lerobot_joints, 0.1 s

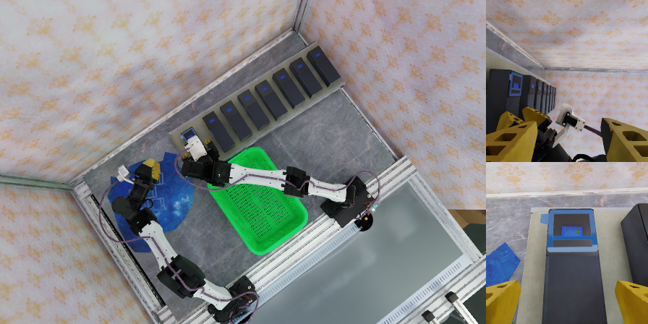R joints 41 145 136 -46 34 38, 521 23 109, 71 -12 -69, -15 -99 1, 77. L joints 6 128 93 30 67 -87, 560 171 220, 42 -91 -5, 4 -3 100, 52. Camera 241 35 1424, 10 -9 -99, -66 -75 0
{"right_j1.pos": 41.3, "right_j2.pos": 145.1, "right_j3.pos": 136.1, "right_j4.pos": -46.4, "right_j5.pos": 34.0, "right_j6.pos": 38.0, "right_grip.pos": 83, "left_j1.pos": 5.6, "left_j2.pos": 127.7, "left_j3.pos": 93.0, "left_j4.pos": 30.1, "left_j5.pos": 67.3, "left_j6.pos": -86.8, "left_grip.pos": 56}

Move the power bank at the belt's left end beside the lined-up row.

{"right_j1.pos": 40.8, "right_j2.pos": 145.8, "right_j3.pos": 133.6, "right_j4.pos": -42.9, "right_j5.pos": 33.6, "right_j6.pos": 37.5, "right_grip.pos": 83, "left_j1.pos": 5.6, "left_j2.pos": 127.7, "left_j3.pos": 93.0, "left_j4.pos": 30.1, "left_j5.pos": 67.3, "left_j6.pos": -86.8, "left_grip.pos": 56}
